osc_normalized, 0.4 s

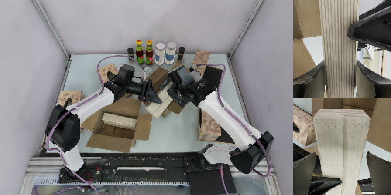R 282 -150 250, 62 5 -78, -54 -70 -47, 84. L 261 -93 225, -11 -94 -34, -46 -25 85, 42. Camera -139 -14 951, 50 -3 -86, -8 -100 -1

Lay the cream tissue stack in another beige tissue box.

[0.037, 0.021, -0.065, 0.000, 0.000, 0.000, -1.00, -0.001, 0.000, 0.002, 0.000, 0.000, 0.000, 0.26]
